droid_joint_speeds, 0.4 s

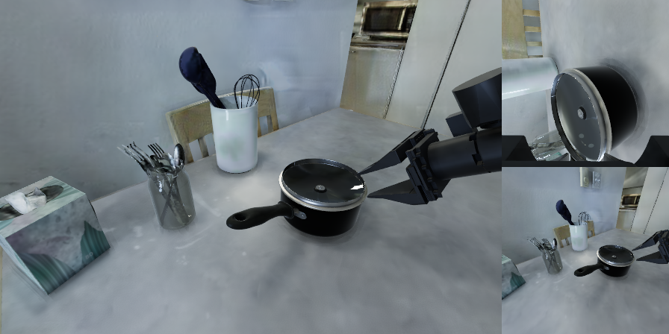R joints 8 109 67 4 7 94, 518 99 125, 79 -1 -61, -61 -3 -79, 40. Camera 393 475 373, 64 -56 -52, -67 -75 -2

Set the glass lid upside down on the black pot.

[0.02, -0.30, -0.17, -0.10, 0.03, 0.02, 0.18]
